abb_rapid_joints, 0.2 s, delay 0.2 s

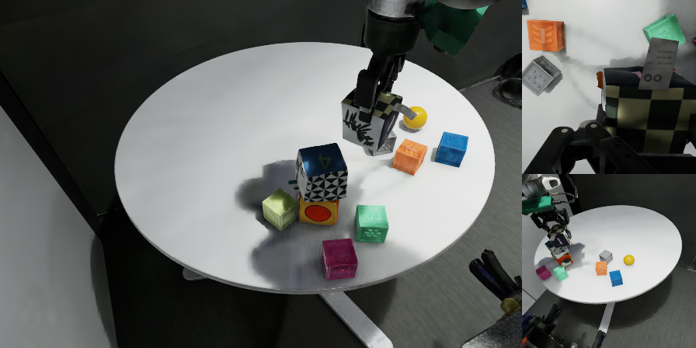R joints -7 15 27 -126 -12 142 -1, 528 194 246, 4 1 -100, -49 87 -1, 67. Camera 144 553 604, 66 -24 -71, -41 -91 -8
MoveAbsJ [-7.1,14.9,27.4,-126.4,-11.7,141.5,-1.0], vmax, fine, tool0;
g_MoveTo 67.3;

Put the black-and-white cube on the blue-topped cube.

MoveAbsJ [-1.7,20.5,27.8,-117.9,-13.4,135.7,4.9], vmax, fine, tool0;
g_MoveTo 27.2;
